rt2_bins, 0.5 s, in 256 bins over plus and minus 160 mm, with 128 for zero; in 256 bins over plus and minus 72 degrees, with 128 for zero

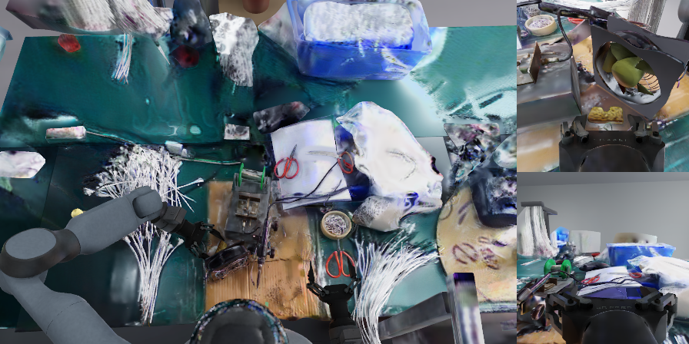R 313 -228 157, 99 7 -10, 7 -100 -1, 103. L 391 98 11, -26 -65 -72, -93 37 0, 71. Camera 9 -24 1273, 46 -1 -89, -3 -100 0

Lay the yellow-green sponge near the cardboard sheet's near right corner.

0 128 128 128 128 128 128 0 127 126 123 128 128 128 84
